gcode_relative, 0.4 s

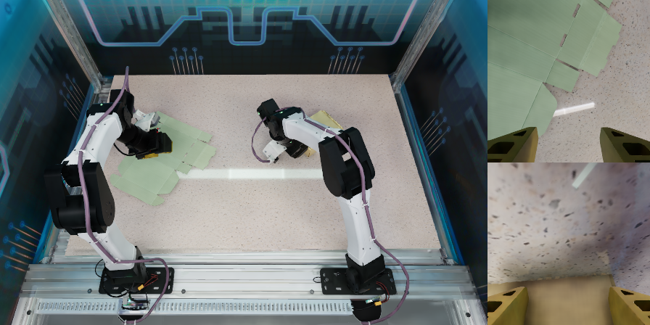R 447 -160 24, 36 -37 -86, 80 60 8, 56. L 347 256 124, 16 -41 -90, 0 -91 42, 44. Camera -167 7 946, 50 0 -86, 0 -100 0

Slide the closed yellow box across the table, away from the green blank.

T1 G91 G1 X-19.2 Y14.8 Z14.2 A0.9 B2.0 C-2.0 S55.8
T2 G91 G1 X0.0 Y0.0 Z0.0 A0.0 B0.0 C0.0 S44.8
